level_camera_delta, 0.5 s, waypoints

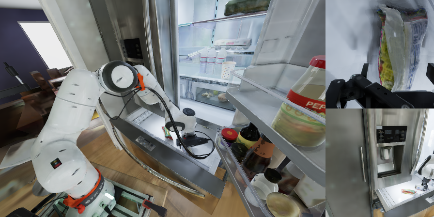R 100 714 532, -2 99 10, -98 0 -20, 88. Camera 535, -6 56 83, 99 10 0

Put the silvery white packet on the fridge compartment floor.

R502506501500500500501
